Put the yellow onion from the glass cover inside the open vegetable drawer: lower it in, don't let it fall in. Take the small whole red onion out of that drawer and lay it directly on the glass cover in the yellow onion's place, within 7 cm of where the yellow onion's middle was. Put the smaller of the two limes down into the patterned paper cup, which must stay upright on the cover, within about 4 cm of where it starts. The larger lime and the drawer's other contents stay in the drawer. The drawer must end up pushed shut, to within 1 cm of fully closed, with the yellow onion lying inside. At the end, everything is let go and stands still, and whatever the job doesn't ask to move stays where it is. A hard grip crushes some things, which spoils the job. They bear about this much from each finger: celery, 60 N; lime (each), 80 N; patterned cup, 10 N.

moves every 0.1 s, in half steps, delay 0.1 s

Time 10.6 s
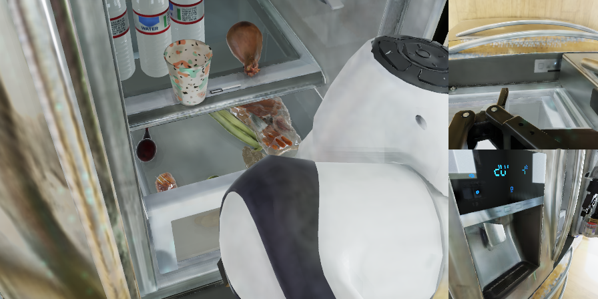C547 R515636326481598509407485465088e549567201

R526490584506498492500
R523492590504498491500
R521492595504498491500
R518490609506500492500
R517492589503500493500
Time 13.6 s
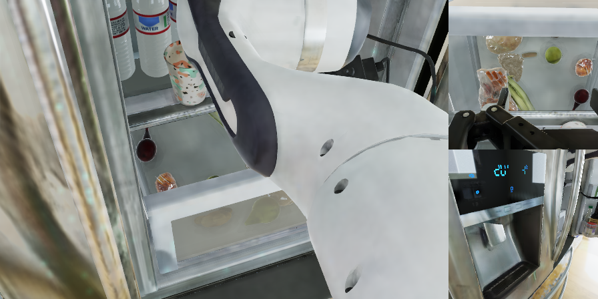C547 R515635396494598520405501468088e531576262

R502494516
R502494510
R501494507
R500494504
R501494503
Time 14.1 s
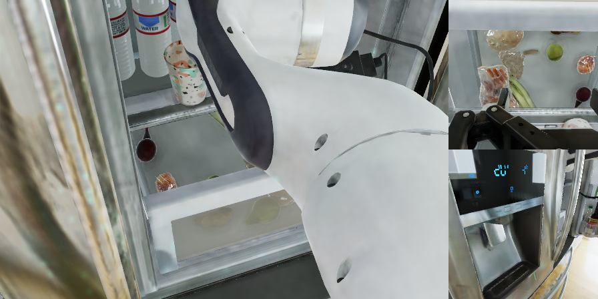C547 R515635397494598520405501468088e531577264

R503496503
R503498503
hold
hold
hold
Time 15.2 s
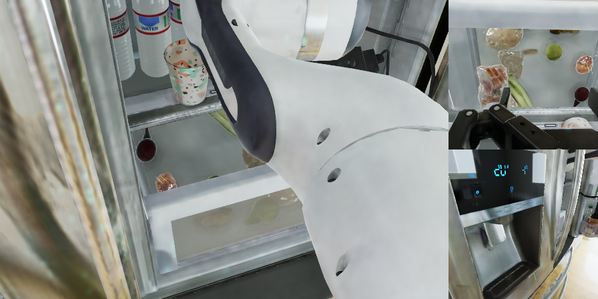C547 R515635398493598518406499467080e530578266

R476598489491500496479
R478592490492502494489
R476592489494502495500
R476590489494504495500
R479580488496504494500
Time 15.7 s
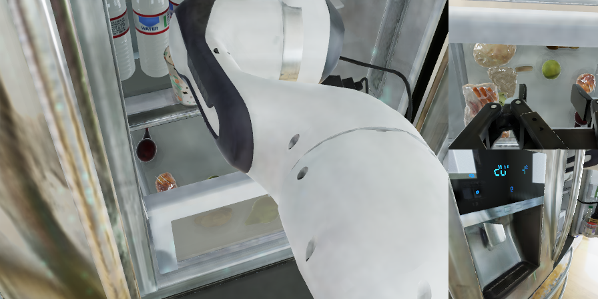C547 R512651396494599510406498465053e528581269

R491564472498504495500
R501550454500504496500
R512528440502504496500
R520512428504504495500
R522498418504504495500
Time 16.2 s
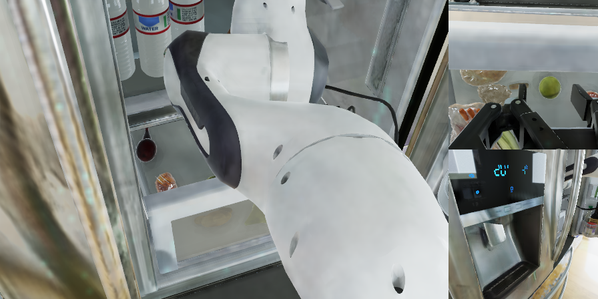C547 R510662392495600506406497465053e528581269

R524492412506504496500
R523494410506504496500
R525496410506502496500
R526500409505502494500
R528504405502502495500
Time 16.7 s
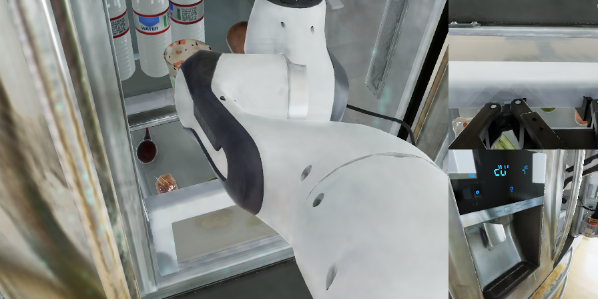C547 R514661383494600507406497466053e531575260

R528504400502502495500
R528504400502502495500
R527502402502502495500
R527502407502502495500
R520502426504502495500
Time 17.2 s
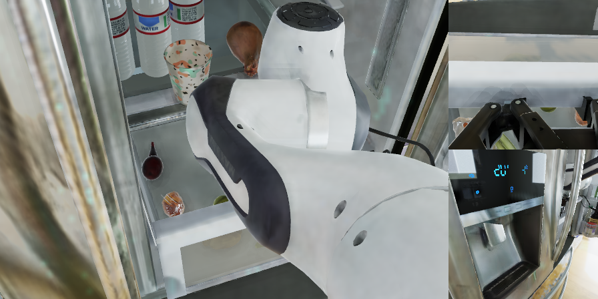C547 R518661371495600506406497466053e534570250

R514504445504502495500
R502504470502502495500
R494504493501502494500
R481506522499502493500
R469506550494504493500
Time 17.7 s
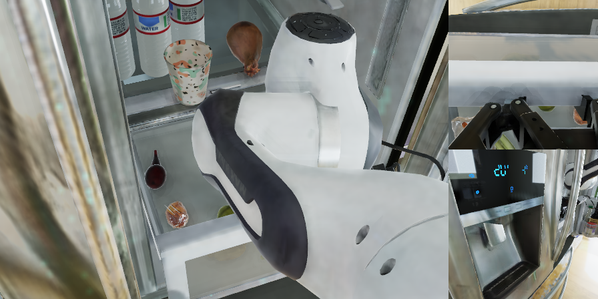C547 R519661367494600506406497466053e535568247

R459514571490506493500
R450522585485506493500
R449526584485506493500
R451528579485506495500
R456526568485508495500
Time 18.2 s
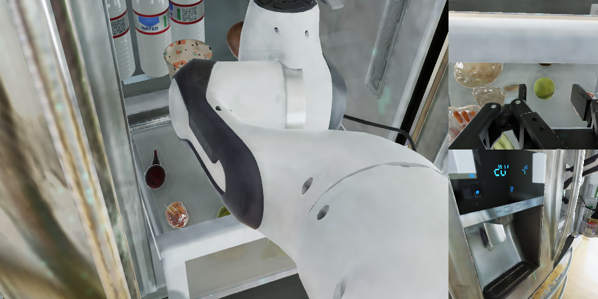C547 R512663378497600499406497467053e530575260

R464520556488508497500
R470514548491508496500
R476508539493506497500
R481504527495506498500
R484502521496506498500
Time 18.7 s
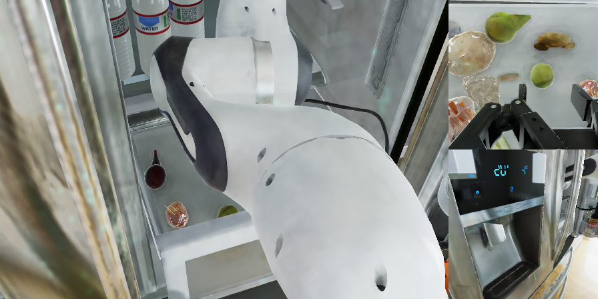C547 R507666385499600493405496468053e526583272

R486504520496506498500
R486504520496506498500
R486506520496508498500
R486506520496508500500
R488506517496508500500
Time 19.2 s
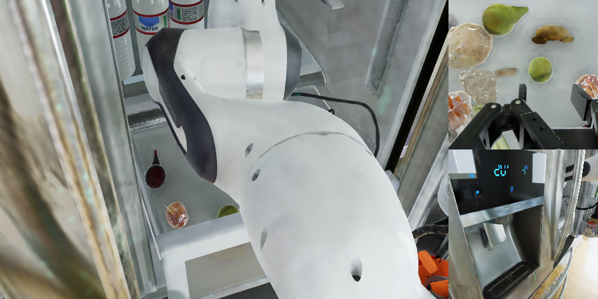C547 R505667388499600491405496468053e524588276

R492502512498506499500
R494502508500506500500
R495500506
R495498502500506500500
R495498502500506500500
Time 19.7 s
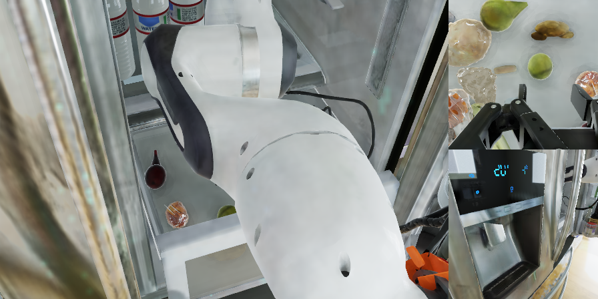C547 R504668390499599489405496469053e524590279

hold
hold
hold
hold
hold
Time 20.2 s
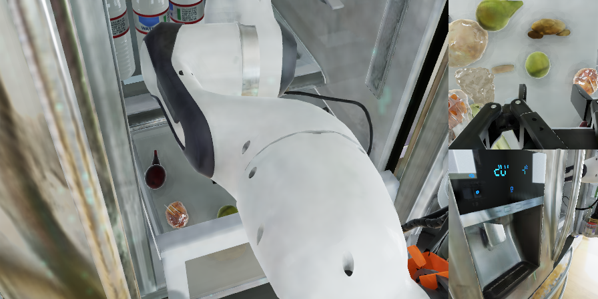C547 R504667390498599489404495471053e524591279

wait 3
R503522497
R502544495
R501572492501498498500
R500588489501496498500
R500582489
R502572490
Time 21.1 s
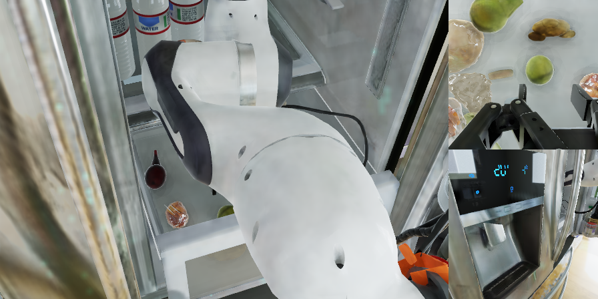C547 R503676389499599488404495471053e523592280

R502560490504496500500
R504548491504496500500
R502542490504494500500
R502534490504494500500
R503530493504494500500
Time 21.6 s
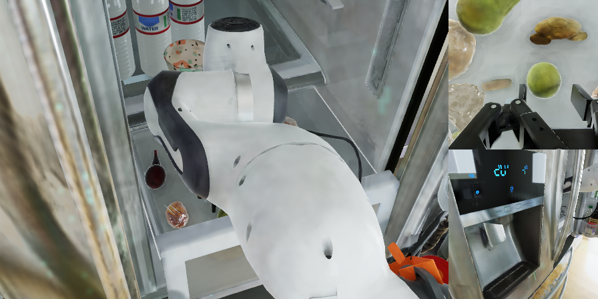C547 R503686388499599487404495471053e523593281

R503526493504494500500
R505526494506494501500
R505526494506494501500
R503526493504496500500
R503520493504496500500
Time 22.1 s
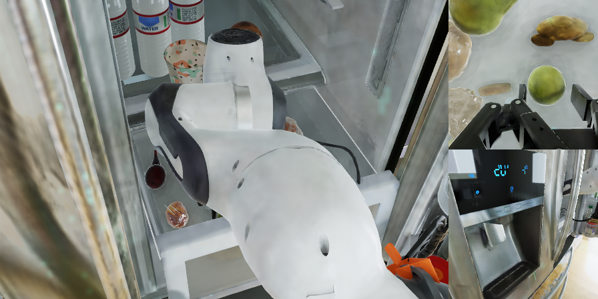C547 R503690388499599487404495471053e523593281

R502514495504496500500
R502508496504496500500
R502506496504496500500
R502506496504496500500
R502506496504496500500
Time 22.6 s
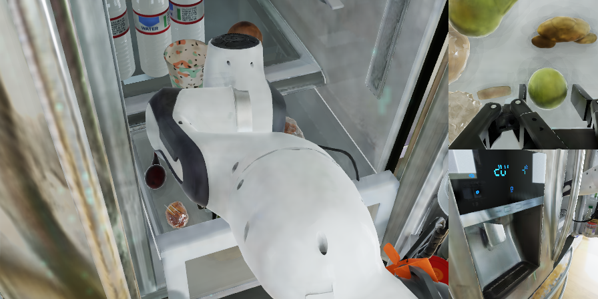C547 R503692388499599487404496471053e523593281

R502504495
R503500493502496501460
R504496491502498501460
R505492494500498500460
R504492495500500500460
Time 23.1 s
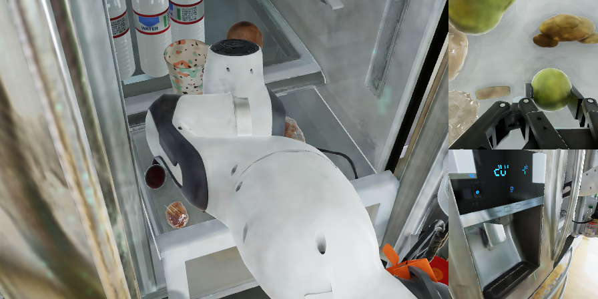C547 R503693388499599489405496469038e523593281

R502494496500500500464
R501498498500500500464
R500500500500500500464
hold
hold
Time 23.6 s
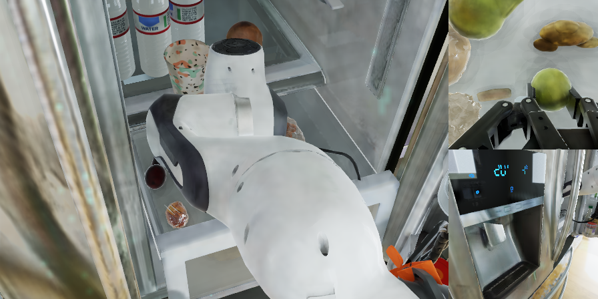C547 R504692387499599489405496469036e523592280

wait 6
R491478505
R483456508
R483416512
R485382513
R493354515502500501490
R502340516505500502490
R508342517516494507490
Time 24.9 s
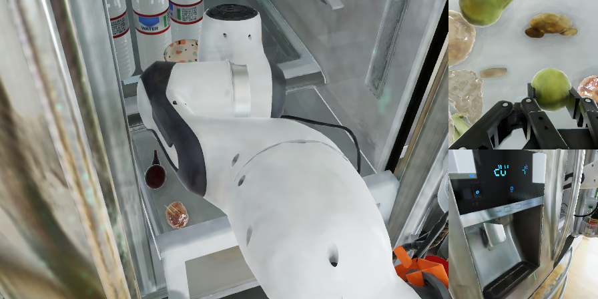C547 R501676390498600492406496467036e523589278

R512348517525490513490
R513360515532484517490
R513372515538482522490
R506384511541480525490
R501390507540480527490
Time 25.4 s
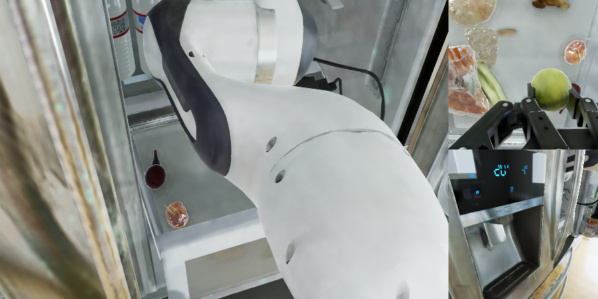C547 R502648396490599512409496459036e527581269

R497394507540480527490
R491394509543478526490
R489394515543478526490
R485394518544478524490
R482396525544478524490
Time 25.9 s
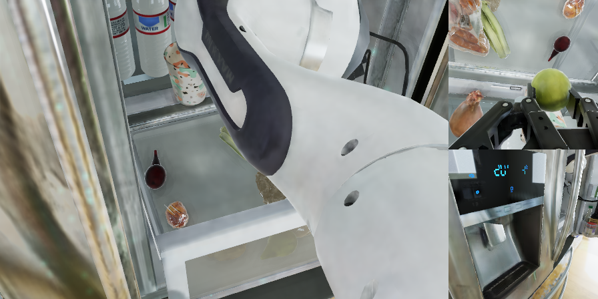C547 R502626402472589537416496446036e532573258

R479400532544478524490
R464438545531484519490
R452478557521490512490
R448502557512494508490
R443516567506496505490
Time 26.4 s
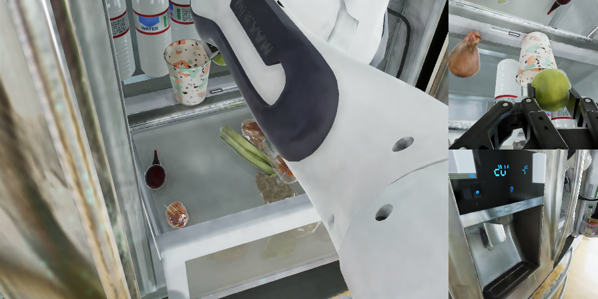C547 R498612408459575552422500438036e534572255

R449518569503496503490
R456516568
R460510563
R467506553
R470502548
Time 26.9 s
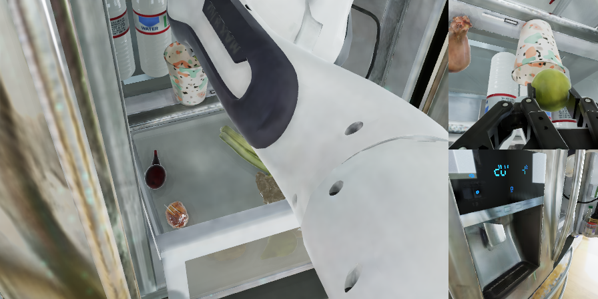C547 R492617415458574552423501436036e531576262

R473500540
R475500537
R475500535
R476502533
R476504533
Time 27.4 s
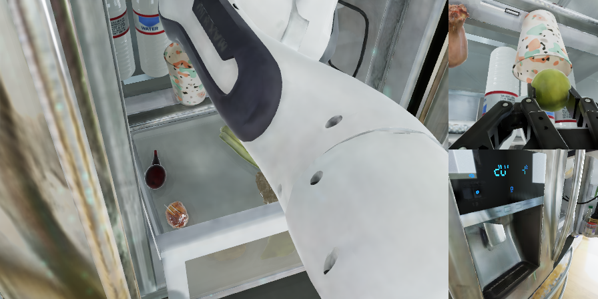C547 R489618419458574552423502436036e530579267

R478502529
R482500525
R486498520
R488498517
R489498515
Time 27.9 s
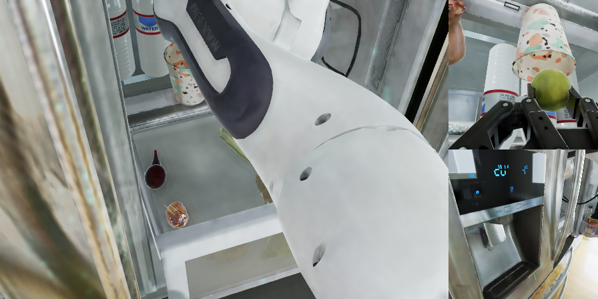C547 R487619422457574553423502436036e529581269

R492498512
R496500509
R501500503
R504500500
R505500498
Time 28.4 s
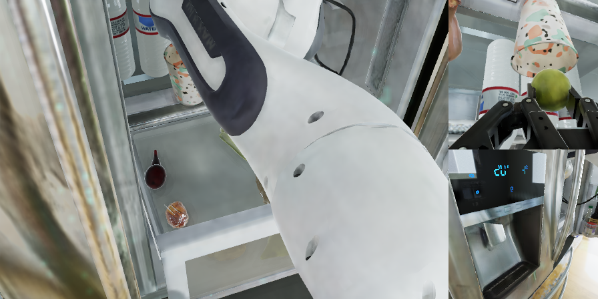C547 R485618424457573553423500437036e529582271

R504500495
R502500496
R500502496
R498500495
R500500496
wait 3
R498512504496500498490
R496522509494500495490
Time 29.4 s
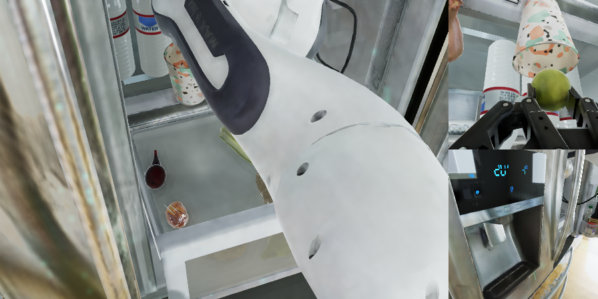C547 R486618423457574552423500436036e529583272

R495534511492500494490
R494540517493500492490
R494542517494500493490
R493540516494502493490
R493526515
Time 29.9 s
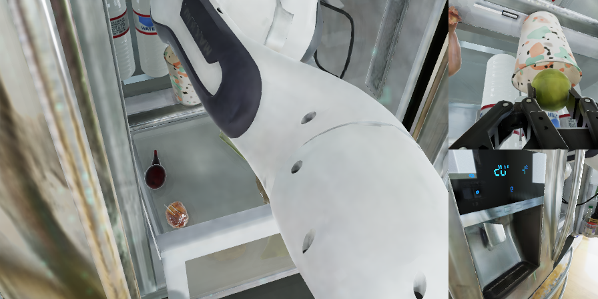C547 R486625423460578548423499436036e528584273

R492512512
R493502510
R494498508
R494498508
R496500509
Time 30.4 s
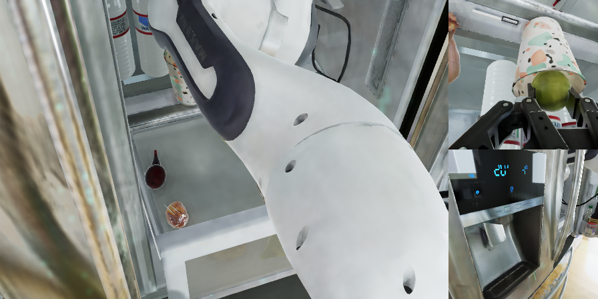C547 R485627424461579547423499437035e528586275

R497502507501500498514
R500504504500500500508
R501502503500500500508
hold
hold
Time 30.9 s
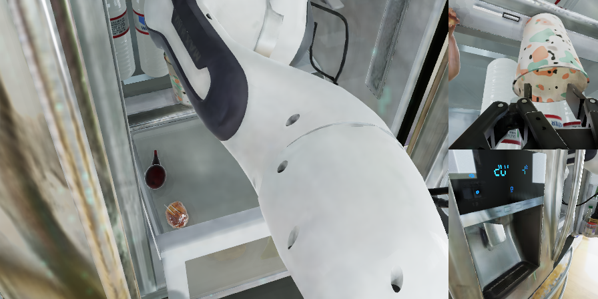C547 R485627425461579548423500437043e527587276

hold
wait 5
R500480496505500504500
R502462495507500508500
R502442495511500509500
R503426493514500513500
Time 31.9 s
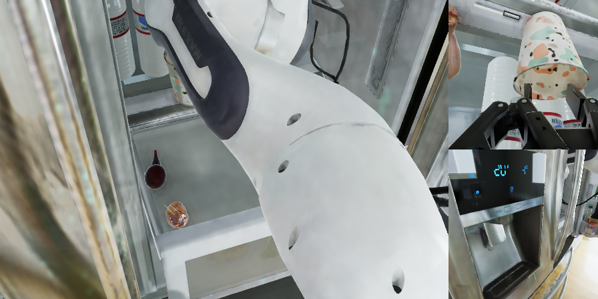C547 R485625425461578548422500437043e527586275

R527444493515508511540
R549468494513516510540
R574494496510528507540
R591512497508536506532
R574514492505530504523
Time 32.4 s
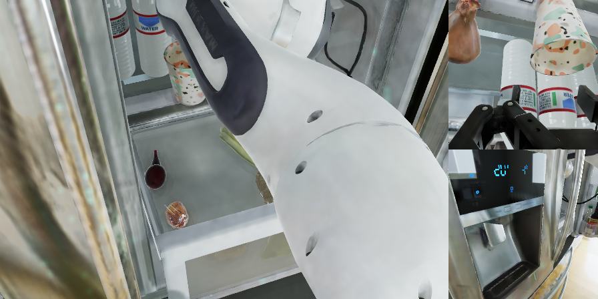C547 R492617427462573557417500444070e529583272

R572518500505532504513
R568520509505534502500
R561518515505532502500
R553520518504528500500
R546518521504524500500
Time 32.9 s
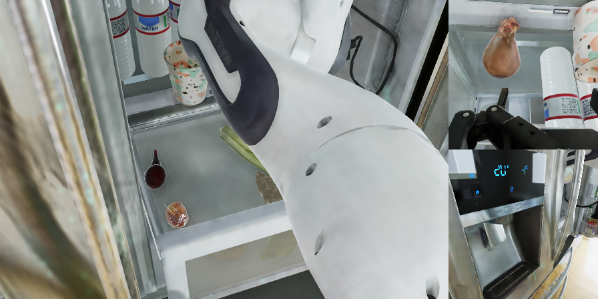C547 R505620431472571565408498462088e530582271

R539518524504522500500
R532518526505518498500
R527514523505516498500
R516508518505512498500
R514504517505510498500
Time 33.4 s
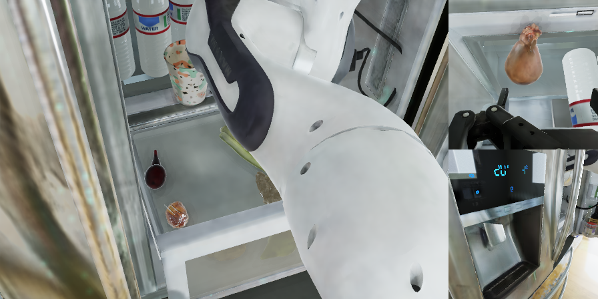C547 R511624434479571568404498473088e529583272

R514502517505508498500
R517502521505508498500
R519502522505510498500
R518502523506510496500
R512500521506508496500
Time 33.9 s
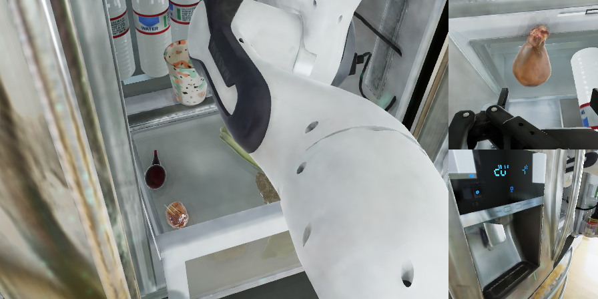C547 R514625436482570569403497478088e529584273

R506498516506504496500
R503498512505504498500
R504496511505502498500
R504496511505502498500
R504496511505502498500
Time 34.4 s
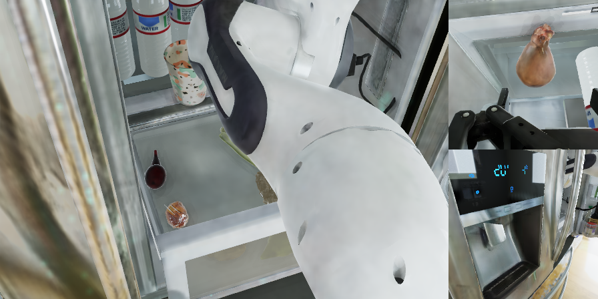C547 R514625437483570569402497479088e528585274

R505498509
R502500505
hold
hold
hold
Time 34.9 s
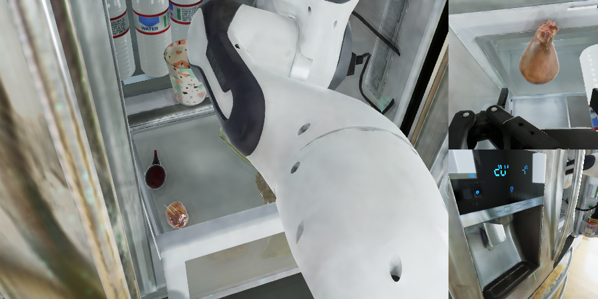C547 R515625438485569571402499480088e528585275

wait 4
R497516516
R493532534500498500500
R489552554500496500500
R486566570501494503500
R489558568501494503500
R489558572502494505500
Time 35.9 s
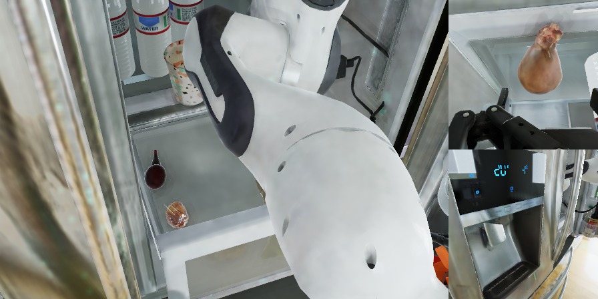C547 R513632443485569571402500479088e527591280

R488554576502492505500
R487538562502492505500
R486534555501494507500
R486530551501494507500
R488518536499494508500
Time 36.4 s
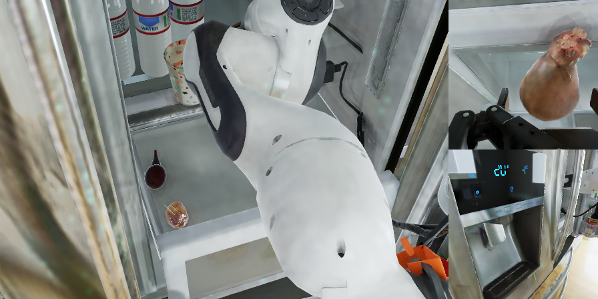C547 R512642454485569571402501478088e527604290

R492508523499496508500
R496500514499496508500
R498494505499496508500
R497494501497496507500
R498496499497496507500
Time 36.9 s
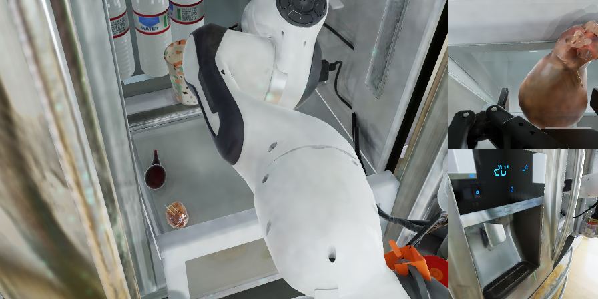C547 R510644457484568572403501477088e527611293

R500498500498496505460
R500500500498498504460
R498502499499498502460
R496504500500498500460
R496504498501498498460
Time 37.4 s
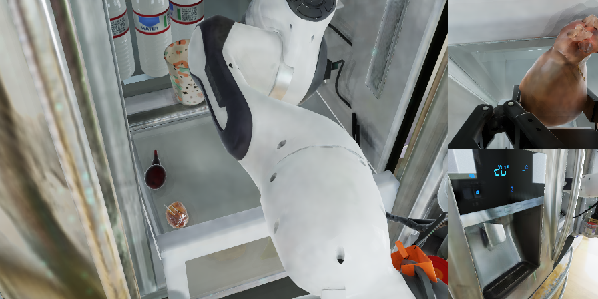C547 R511643457481568571403497477061e528611294

R498504499501498498460
R498504499500498500460
R498504499500500500460
R498504499
R498504499
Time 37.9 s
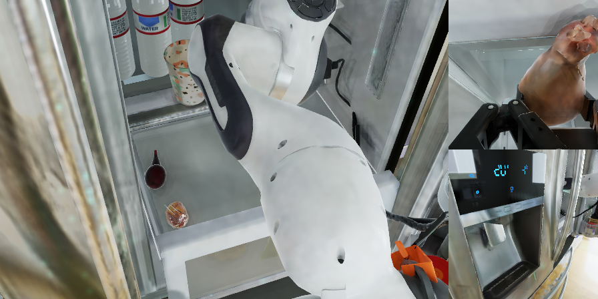C547 R510643457481568571403498476057e528611294

R500504500
R500504500
R505488489
R509472480
R515452467
R521430454
R520422450
R521422448
R515444456
R510466463
